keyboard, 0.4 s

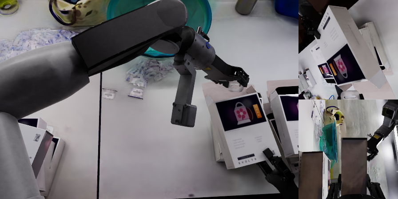R 281 635 119, -54 -12 83, 7 -99 -9, 48. L 212 573 284, 68 73 -4, -68 65 34, 39. Camera 803, 1 92 39, 100 -1 0

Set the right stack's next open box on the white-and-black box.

R> a1 r11 w4 q5 x42 L> a17 r16 i3 e5 l3 x7
